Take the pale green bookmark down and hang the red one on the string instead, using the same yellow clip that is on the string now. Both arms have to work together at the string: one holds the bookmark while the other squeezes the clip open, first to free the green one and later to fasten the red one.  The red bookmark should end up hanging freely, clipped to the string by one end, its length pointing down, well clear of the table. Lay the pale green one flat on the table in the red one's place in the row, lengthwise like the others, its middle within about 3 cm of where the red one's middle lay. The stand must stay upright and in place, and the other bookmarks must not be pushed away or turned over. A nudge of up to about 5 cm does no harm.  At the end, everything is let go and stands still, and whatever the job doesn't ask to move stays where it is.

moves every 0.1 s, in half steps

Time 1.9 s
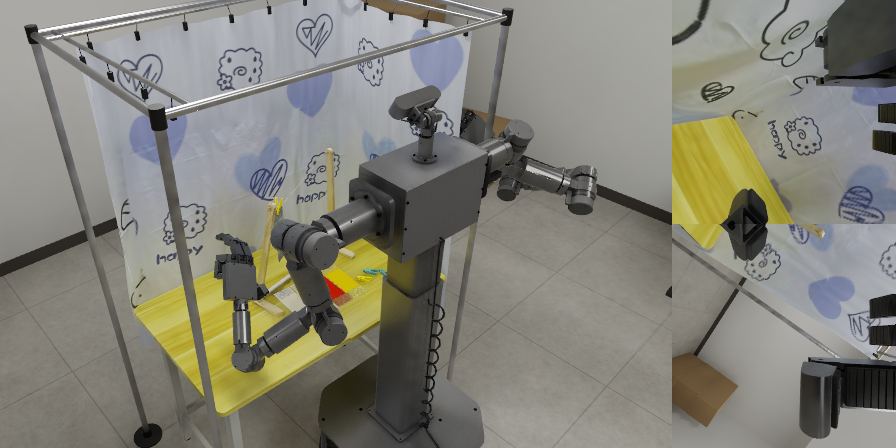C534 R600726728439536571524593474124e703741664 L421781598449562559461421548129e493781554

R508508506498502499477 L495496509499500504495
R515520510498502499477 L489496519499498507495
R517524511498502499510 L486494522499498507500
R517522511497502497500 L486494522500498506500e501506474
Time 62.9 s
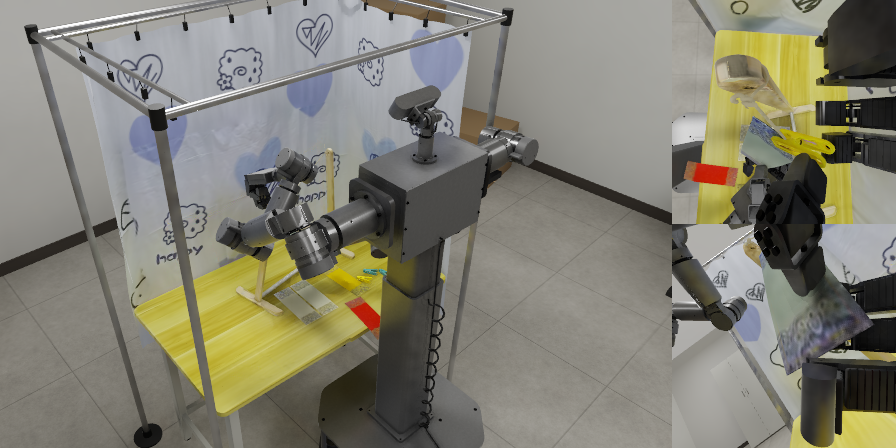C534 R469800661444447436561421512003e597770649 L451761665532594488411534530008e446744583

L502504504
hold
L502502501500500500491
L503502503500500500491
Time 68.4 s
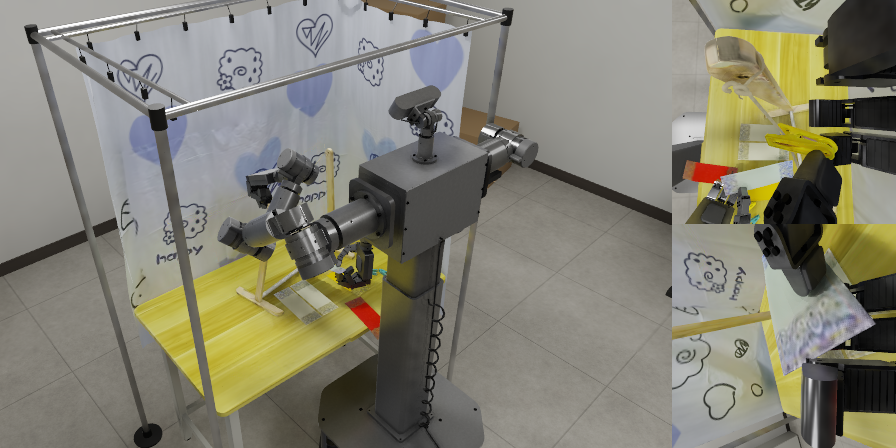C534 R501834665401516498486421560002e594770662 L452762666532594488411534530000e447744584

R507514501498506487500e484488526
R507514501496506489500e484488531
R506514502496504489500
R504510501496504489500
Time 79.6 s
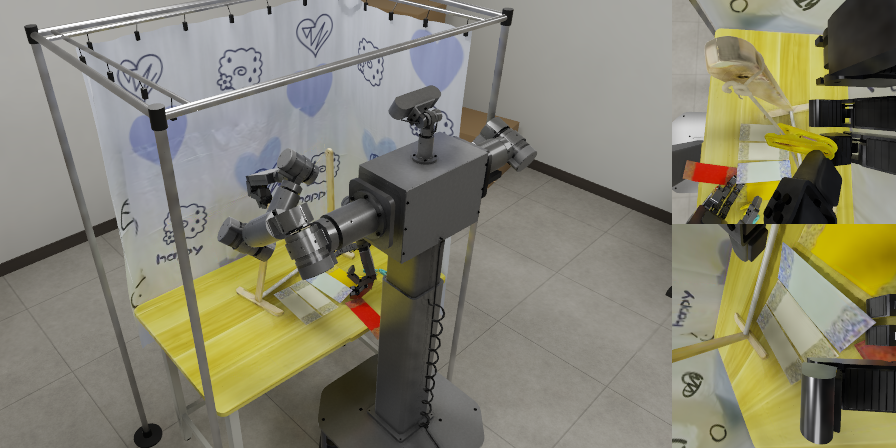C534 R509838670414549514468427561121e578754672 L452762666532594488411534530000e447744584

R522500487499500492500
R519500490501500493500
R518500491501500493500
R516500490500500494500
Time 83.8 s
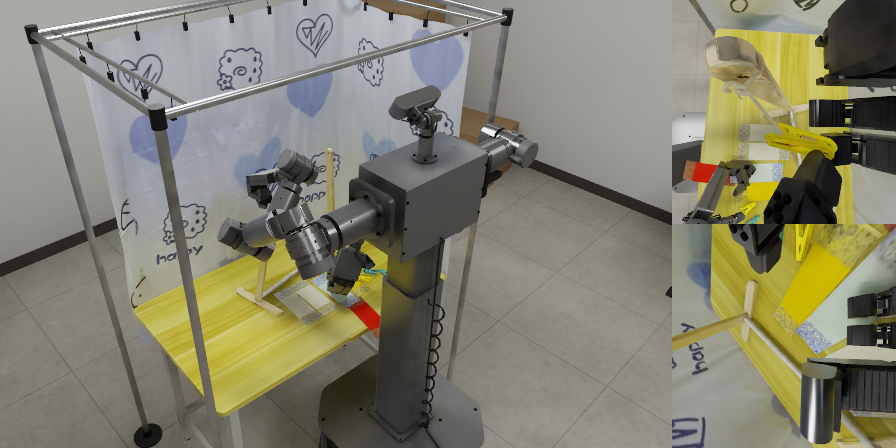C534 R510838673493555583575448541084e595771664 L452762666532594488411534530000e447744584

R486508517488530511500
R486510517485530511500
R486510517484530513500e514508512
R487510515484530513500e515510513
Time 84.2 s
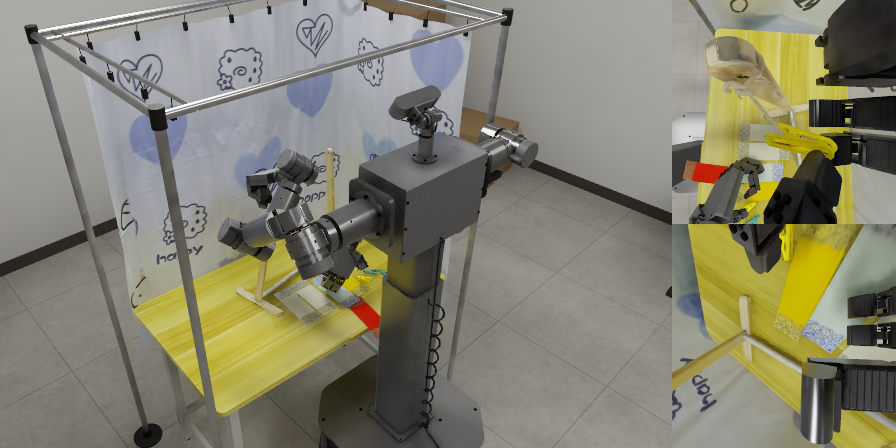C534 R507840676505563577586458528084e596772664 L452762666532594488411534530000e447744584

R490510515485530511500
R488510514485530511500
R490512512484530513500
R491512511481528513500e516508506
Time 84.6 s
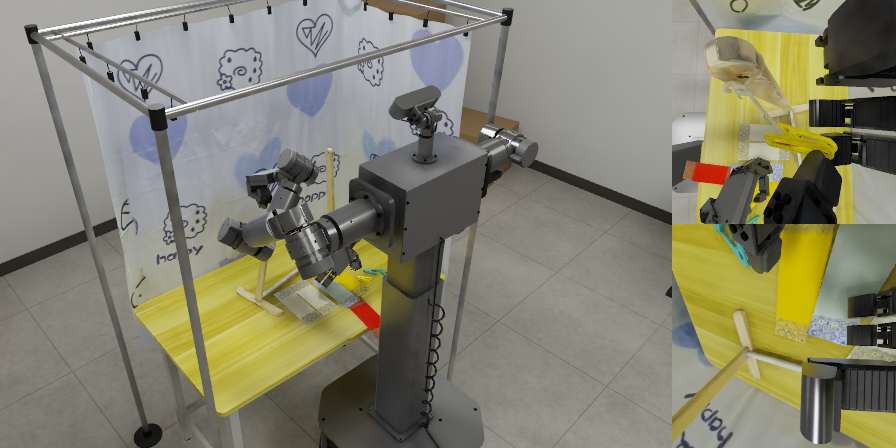C534 R505842679516574565595470510084e599773663 L452762666532594488411534530000e447744584

R494514508483528511500e518508507
R492512509483528511500
R493512505483528511500
R495512503481528510500
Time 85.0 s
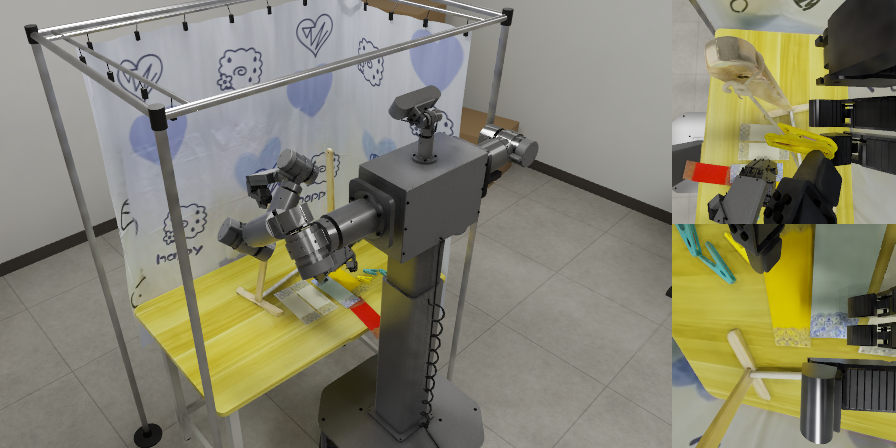C534 R503845681522583551597478493084e602775663 L452762666532594488411534530000e447744584

R497512500481528510500
R499512502481526510500
R500508500488516505500e512506505
R500506500491514505500e510506506
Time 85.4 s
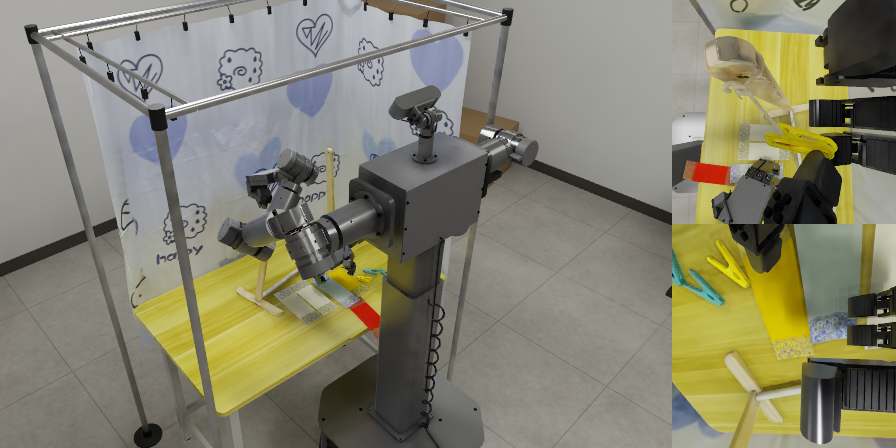C534 R502846681524590536596483480084e604775661 L452762666532594488411534530000e447744584

R500508500491516505500
R501510498488516505500
R500508500492510504500
R501506498493510502500
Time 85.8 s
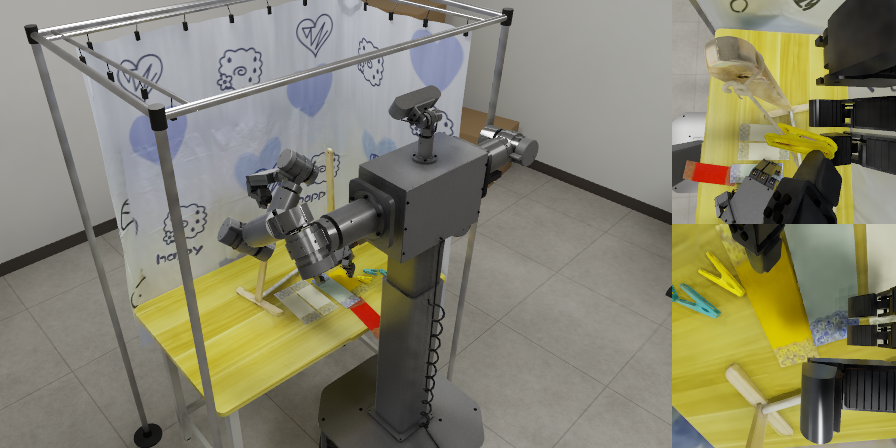C534 R503848681524593528594484471085e605776660 L452762666532594488411534530000e447744584

R501506498492510504500
R501506498492510504500
R501504498493510502500
R501504498494508500500
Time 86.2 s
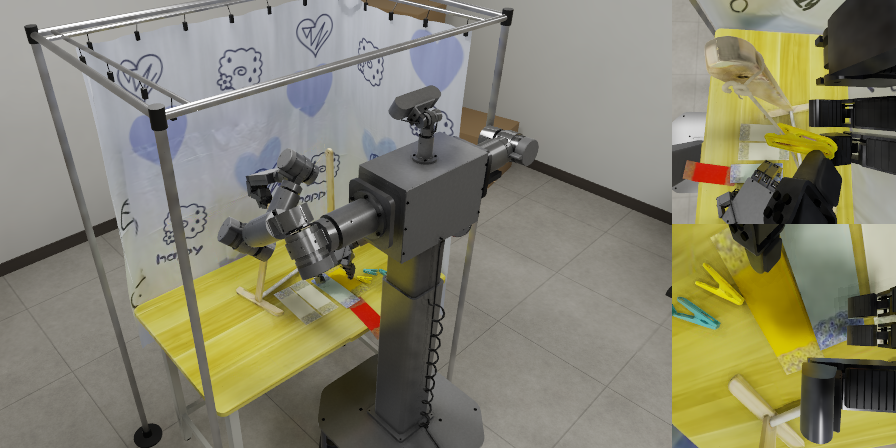C534 R503849681524595521593484466085e606776658 L452762666532594488411534530000e447744584

R501506498493508502500e508504506
R501504498496506502500e508504509
R503504500497504500500
R501504498496506502500
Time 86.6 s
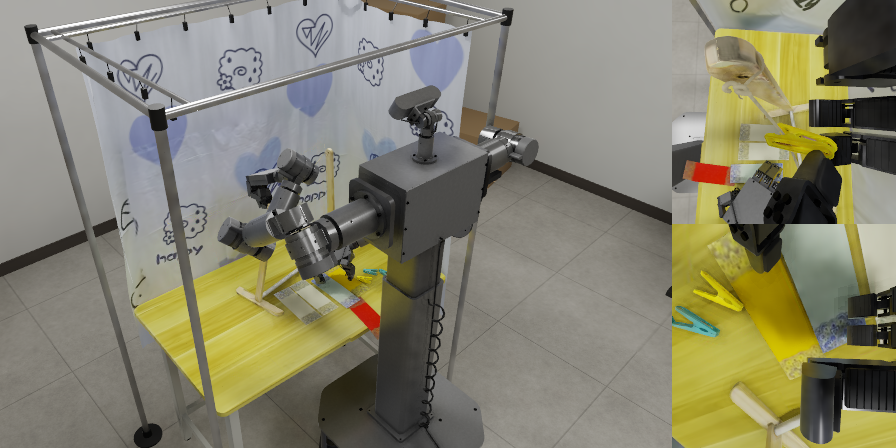C534 R503850681524596516591484462085e607777659 L452762666532594488411534530000e447744584

R500504500495508503500
R501506498493508502500
R501506498493508502500
R501504498494508500500
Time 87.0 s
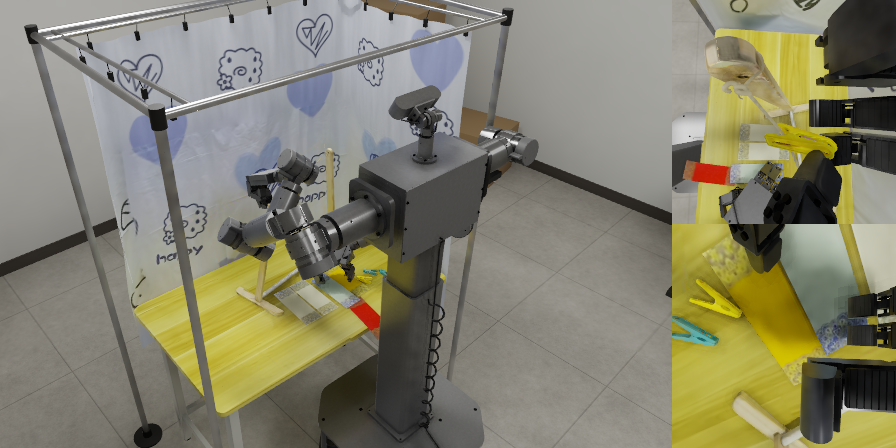C534 R503851680523597510589483457085e607777658 L452762666532594488411534530000e447744584

R501504498494508500500
R501502498496506502500
hold
hold
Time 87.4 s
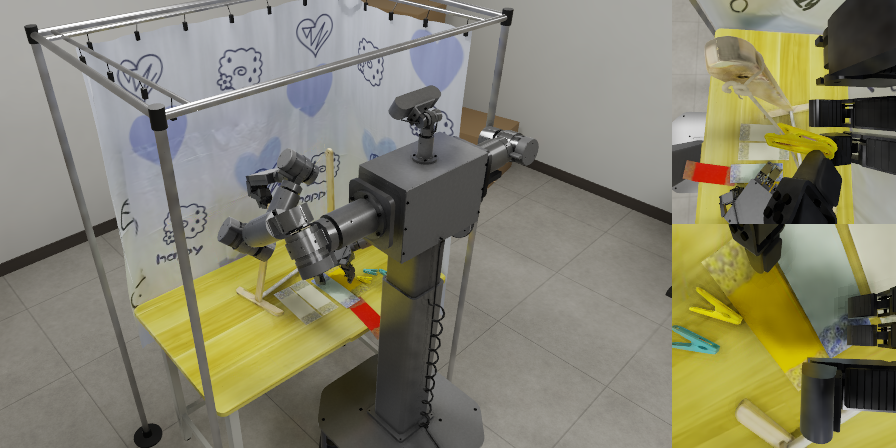C534 R504852680523597507588483455085e607777657 L452762666532594488411534530000e447744584

hold
hold
R500508500
R499516502
R500512500
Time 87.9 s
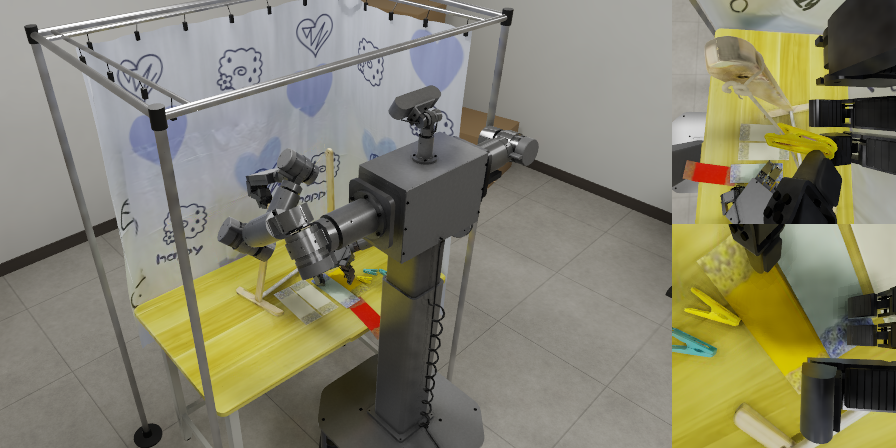C534 R503853680523597507587482455085e607777658 L452762666532594488411534530000e447744584

R500506500
R500508500
R500506500
R502502501
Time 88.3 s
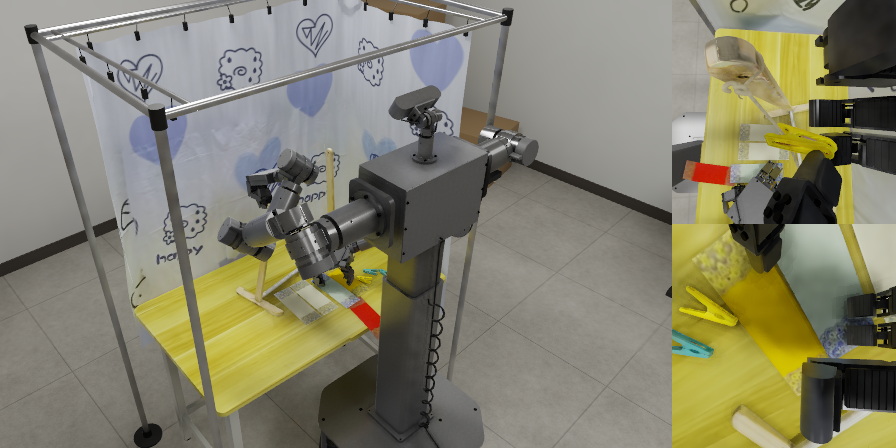C534 R503854680523597507587483455084e606776660 L452762666532594488411534530000e447744584

R496498505
R491500505
R491500505
R492500506
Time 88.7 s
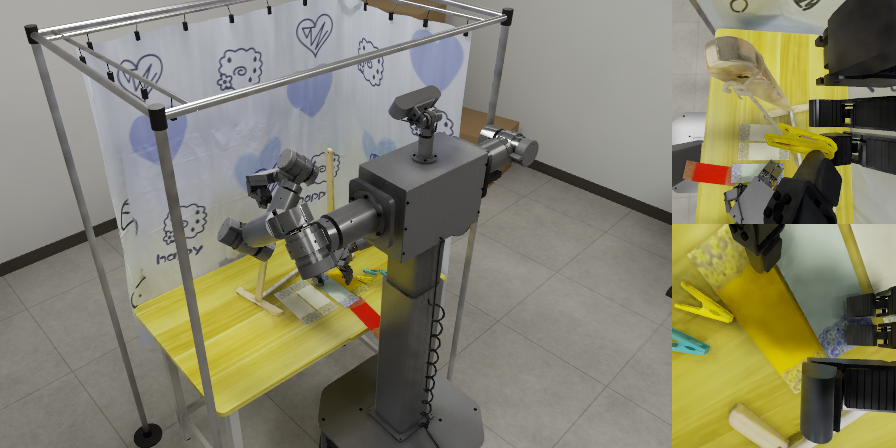C534 R501854681523597507587483455084e605776661 L452762666532594488411534530000e447744584

R492500506
R492498506
R493500505
R493500505
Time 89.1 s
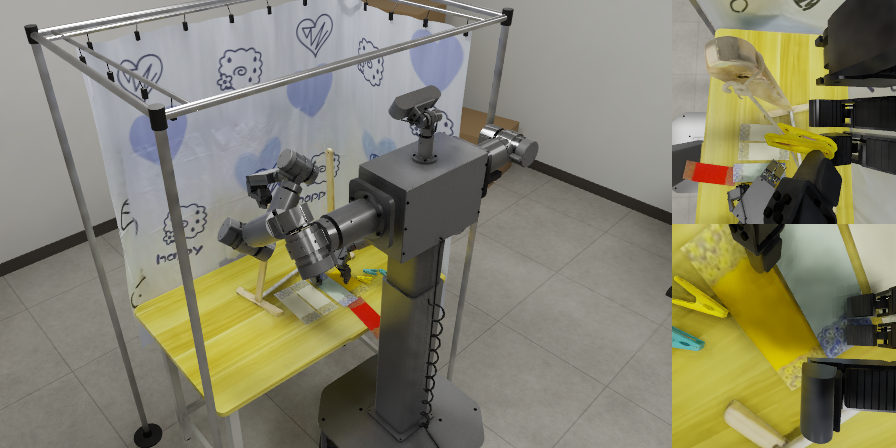C534 R500854682523597506587483455084e604775663 L452762666532594488411534530000e447744584

R495500503
R496500502
R496500502
R496500505
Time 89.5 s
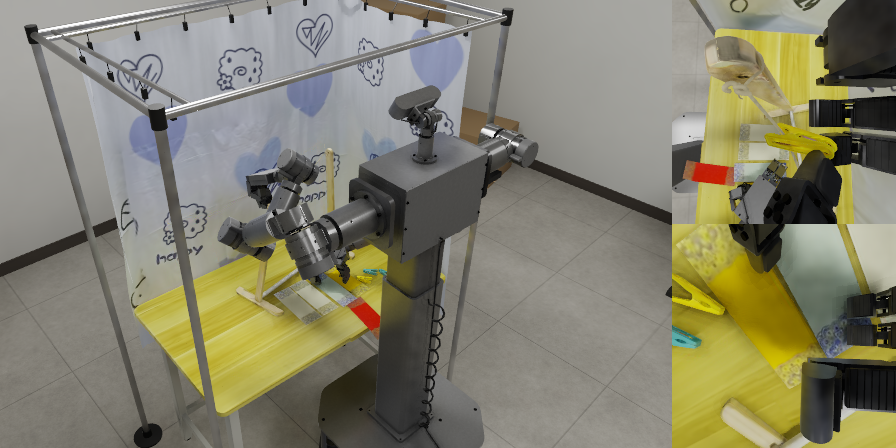C534 R499854683523597506587483455084e603775665 L452762666532594488411534530000e447744584

R496500505
R496500502
R496500502
R497500503
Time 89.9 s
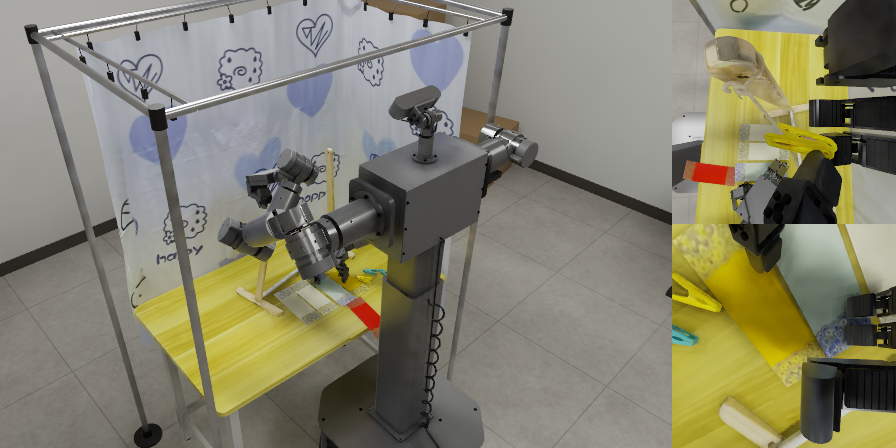C534 R498854683523597507587483455084e602774666 L452762666532594488411534530000e447744584

R496500502
R496500502
R496500505
R496500505
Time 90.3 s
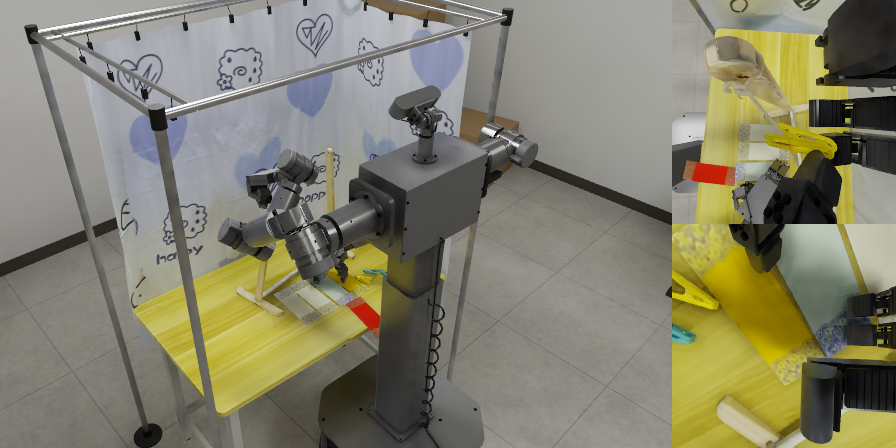C534 R497854684523597506587483455084e601774667 L452762666532594488411534530000e447744584

R496500502
R497500500
hold
hold
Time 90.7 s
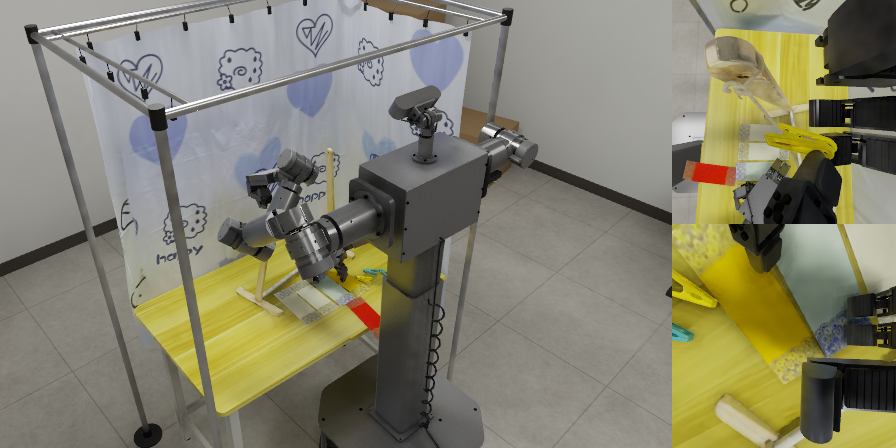C534 R497854684523597507587483455084e600773667 L452762666532594488411534530000e447744583

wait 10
R503488497500498497500 L500500503505500494500
R504478493 L500500506507498488500
R503474490500498497500 L500502506507498485500
R504480493 L502500504507500488500
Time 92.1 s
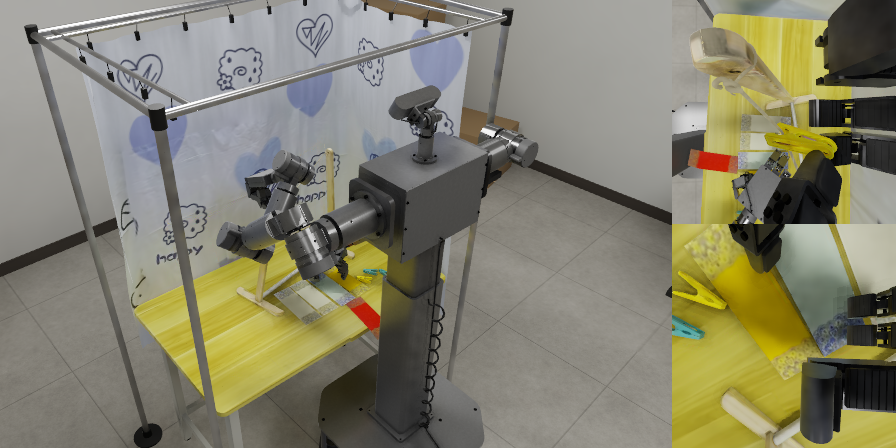C534 R498850683525597507588481456084e600773662 L452763667539592493414539532000e446746582

R508482491499494492500 L500500503507500488500
R513482488497488485500 L500500506509498486500
R514480486496486483500e493496512 L500502506510498485500
R511488493496492489500e502502520 L502502504506500490500
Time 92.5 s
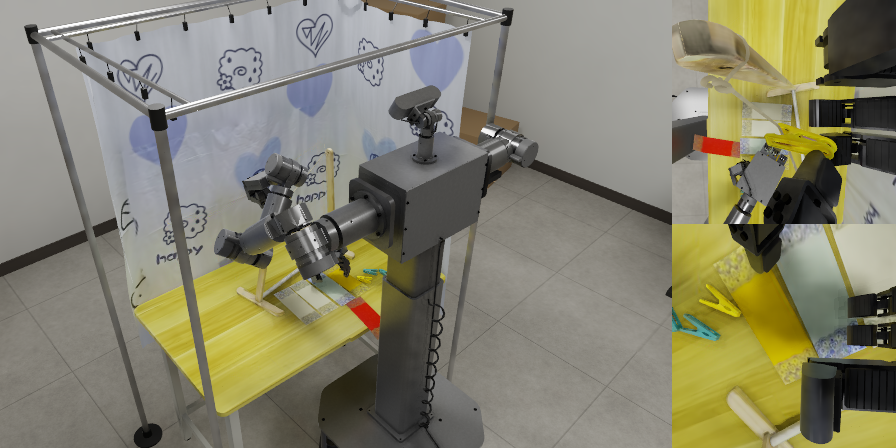C534 R500846680533594506588471463085e598772660 L452763668548588499417545533000e445748579

R512492495499492492500 L502502501505500491500
R514488486496492489500 L500500503506498490500
R515486482493494489500 L500502503506498490500
R515486482495494491500 L502500504508500491500
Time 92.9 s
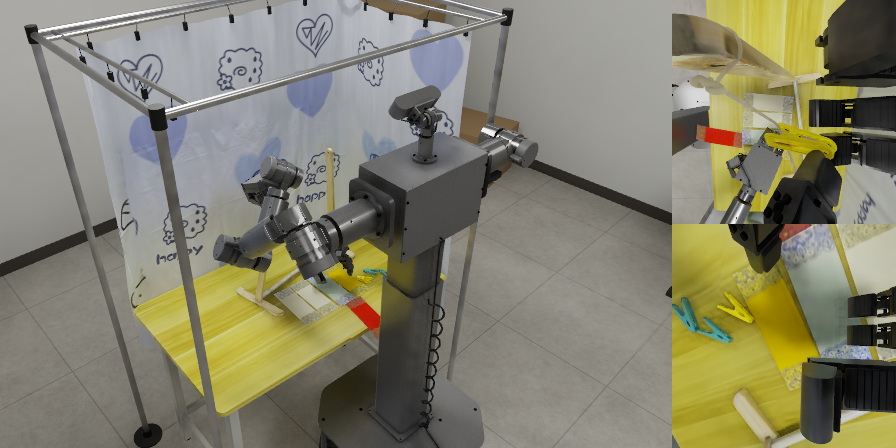C534 R503844678539592505588464468085e598772661 L453763669554584503420549535000e445750577

R515488482495492491500e505504519 L500500503508500491500
R512490479494492492500e508506528 L500500503505500491500
R511494481494492495500 L500500503504498493500
R509494476493492496500 L502500504504498493500
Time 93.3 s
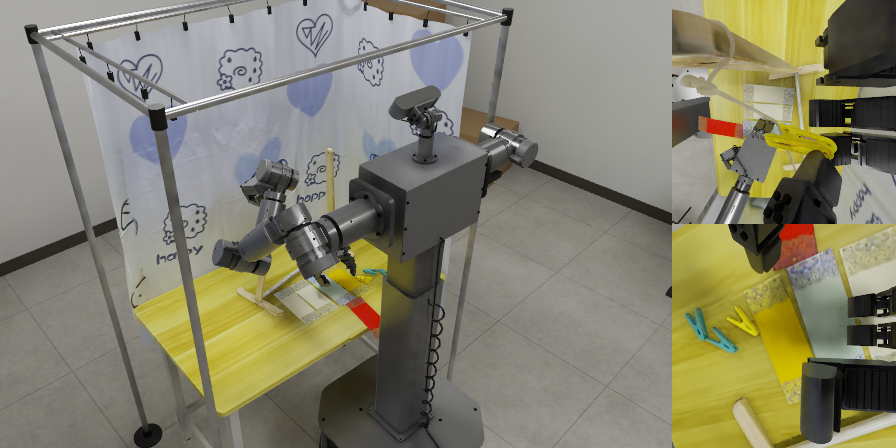C534 R506842672545590503587457476085e599773665 L453763670559580507424553537000e444752575

R509494474493492496500 L503500503504500493500
R511494475493492496500 L502500501505500494500
R511494475494492498500e507504516 L500500503505500494500
R506496484496496499500e507504516
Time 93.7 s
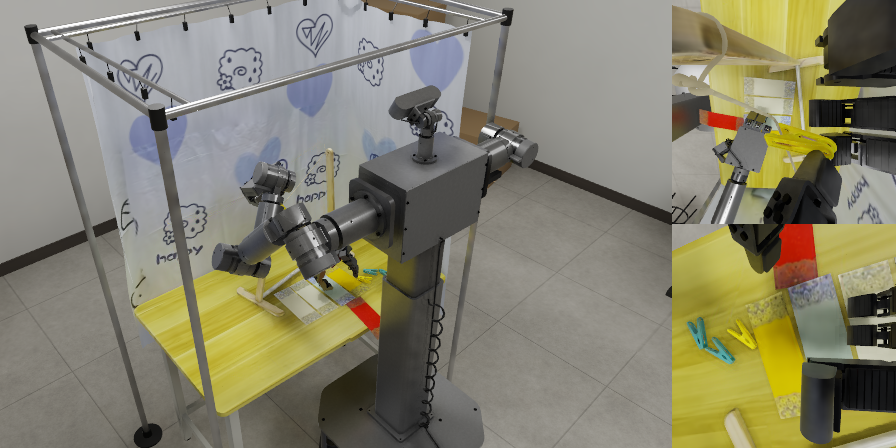C534 R508841667546589501587455483085e599773666 L453763670563577510426555538000e444753574

R507500485496494499500 L500500503501500496500
R507500477494492500500 L500500503504498493500
R509500474493490502500 L503500503505498494500
R509500474492490501500 L503500503505500494500
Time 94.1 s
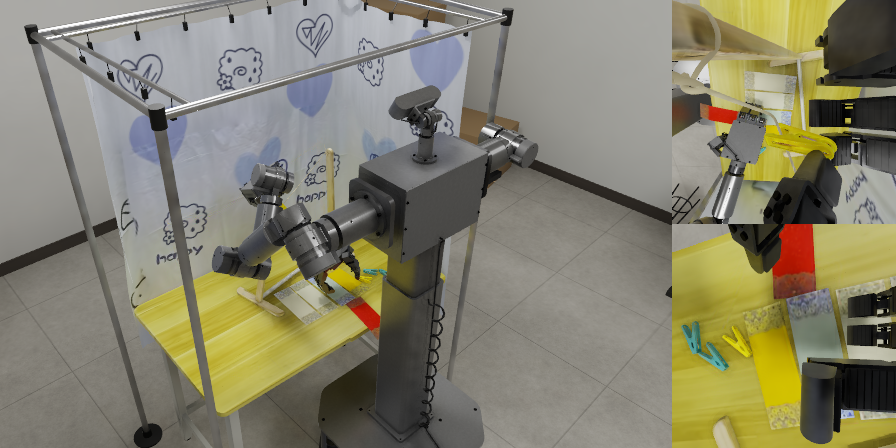C534 R509840662545589500589455490085e600773668 L454763671566574512428558539000e444754573

R509500474493490499500 L502500504504500493500
R508498475494492500500 L500500503504500493500
R509500476493490502500 L500498503505500494500
R511502475492490504500e508504515 L500500503506498492500
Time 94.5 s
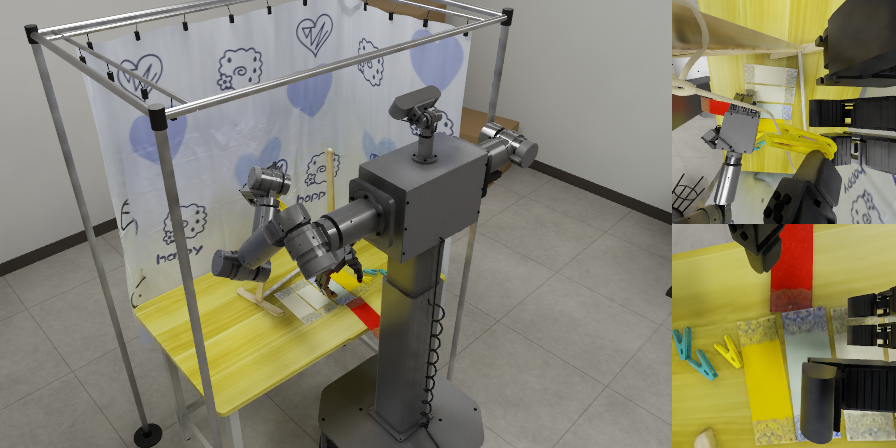C534 R511840657544590499590456499085e601774669 L454762672570570515431560541000e444755571

R511502475492490504500 L503500503505498491500
R511504475495488503500 L503500503504500493500e494500492
R512502473493490502500 L502498504505500491500e492500491
R508502481495494503500 L499500502504500495500
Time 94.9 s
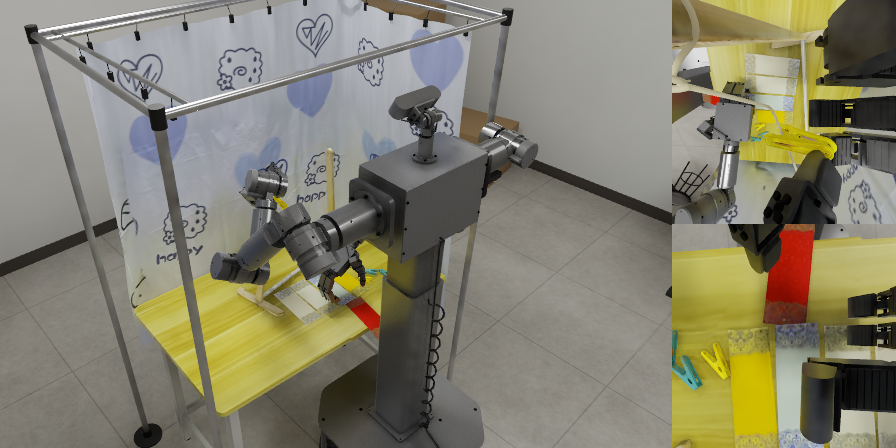C534 R513841652542591498591458508085e602774670 L455762672574565518435562543000e444756570

R509502484495492503500
R511504478493490505500
R513504475494490508500
R513504475494490508500
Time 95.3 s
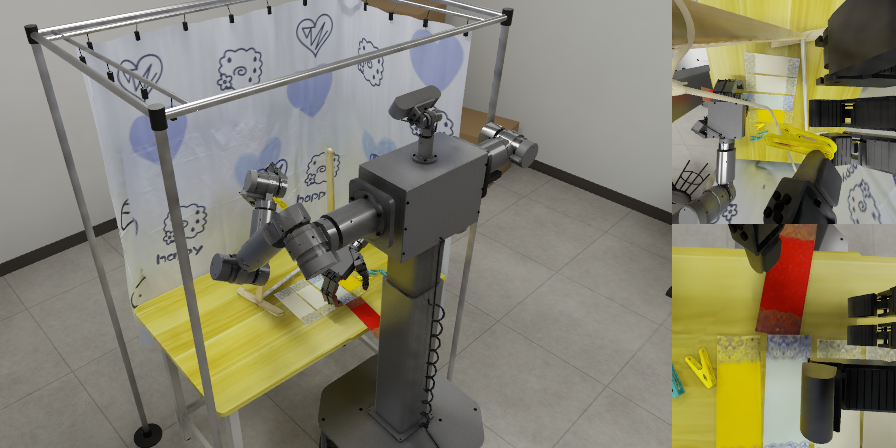C534 R515842647538593498592463516085e603775671 L454762672574565518435562543000e444756569

R514504478493490505500
R512502479492490506500
R514504478494490510500
R515504476493490512500
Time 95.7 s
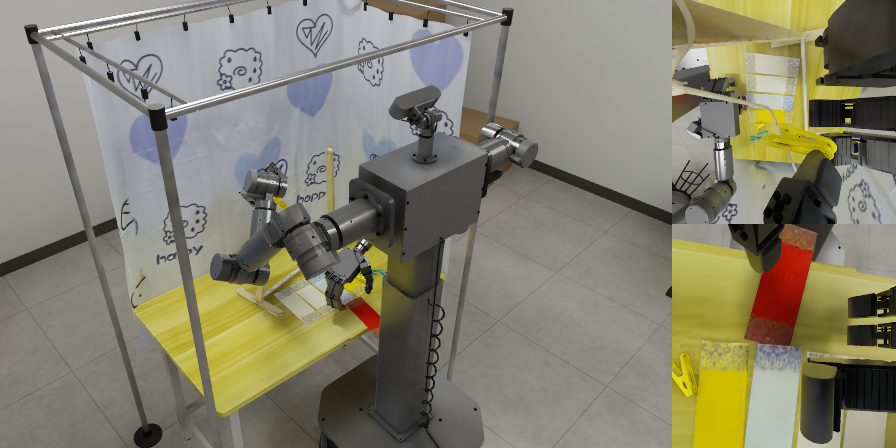C534 R518842642531595496592471525085e605776671 L454762672574565518435562543000e444756569

R516504474491490511500
R517504477493490515500
R518504479495490519500
R519506477493490518500
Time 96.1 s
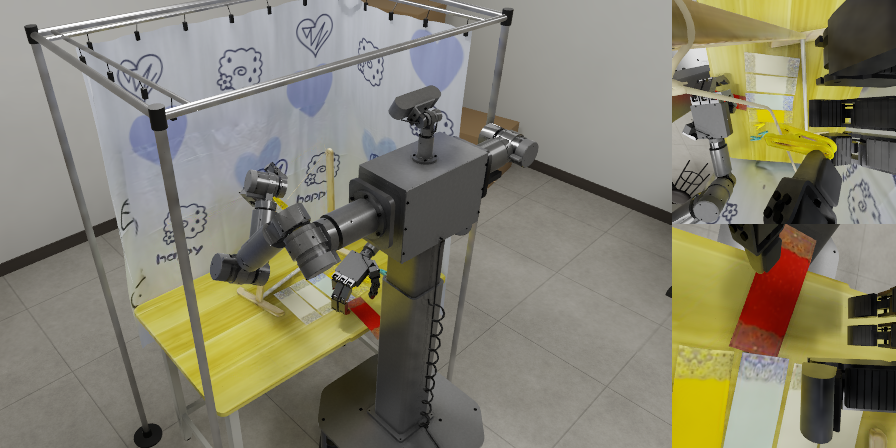C534 R521843638519598495593484534085e609777670 L454762672574565518435562543000e444756569

R521506478495492522500
R521506481497494526500
R519506484497496519500
R517506489501498517500
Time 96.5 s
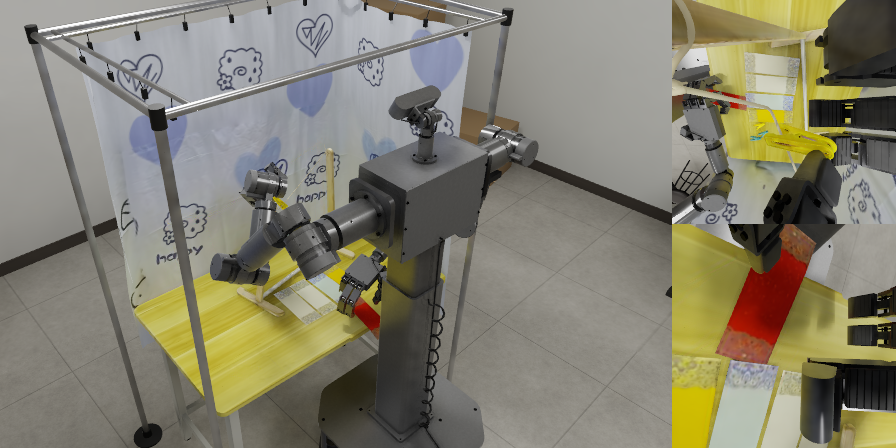C534 R525845635503600494593500538085e614779668 L454762672574565518435562543000e444756569

R522508490505498522500
R525508489503500521500
R522506492503500515500
R519506493505500512500
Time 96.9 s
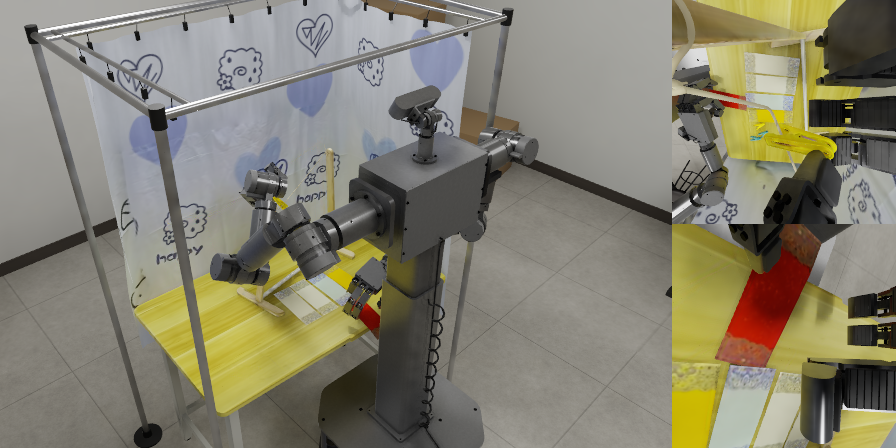C534 R529846633488599498591512539085e621781664 L454762672574565518435562544000e444756569

R518506494505500512500
R518506494504500511500
R515506494504500508500
R511504496502500507500
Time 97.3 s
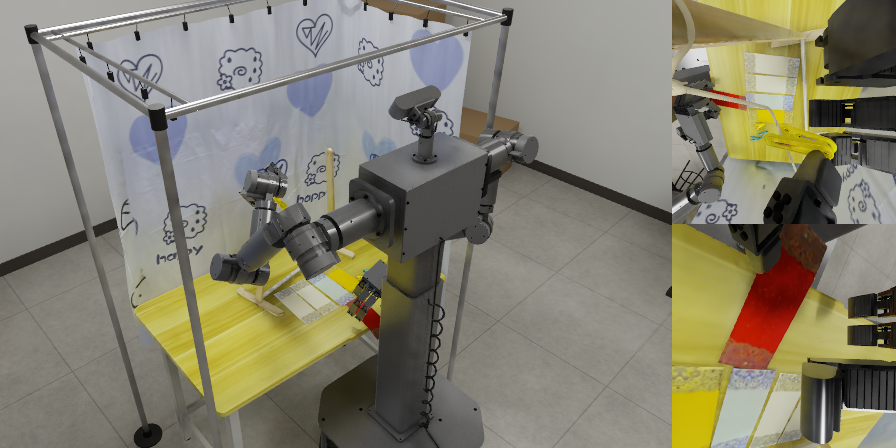C534 R532847632481598501590517539085e625782662 L454762672574565518435562544000e444756569

R510502498503500505500
R511502496503500505500
R511504496
R510504498503500503500
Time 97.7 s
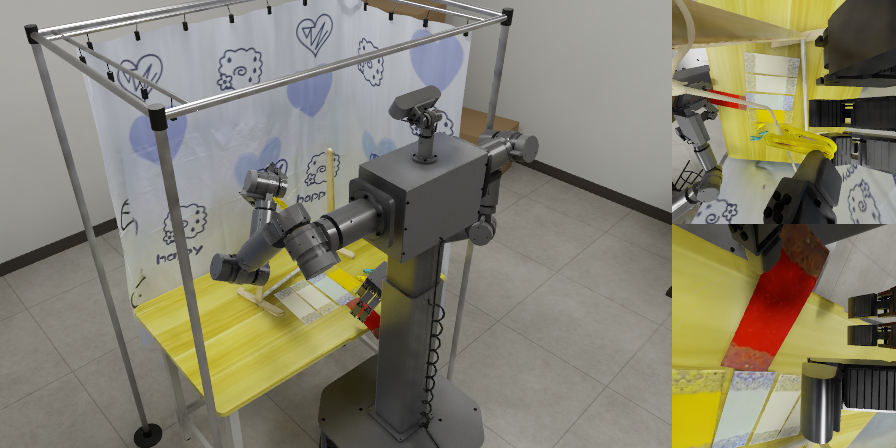C534 R534848631477597503590520539085e628782660 L454762672574565518435562543000e444756569

R508502499505500504500
R510502498502500504500
R507502498502500504500
R507502498
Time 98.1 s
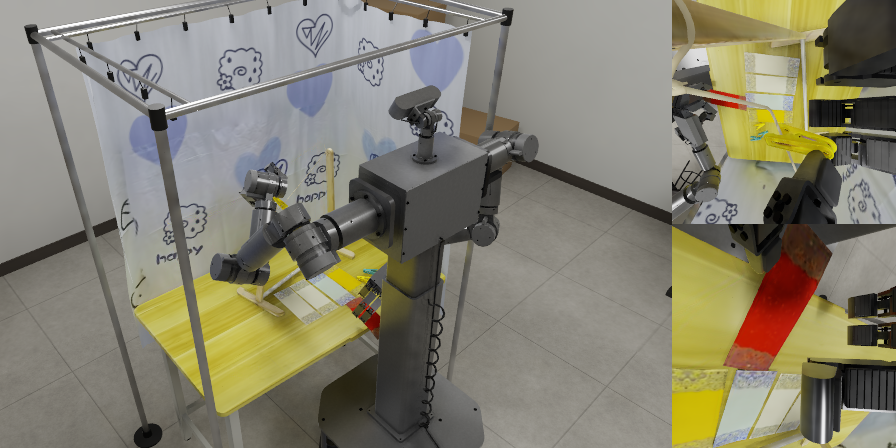C534 R536848631474596505589522540085e630783659 L454762672574565518435562543000e444756569

R507504498502500501500
R504502498
R504502498503500503500
R506502500
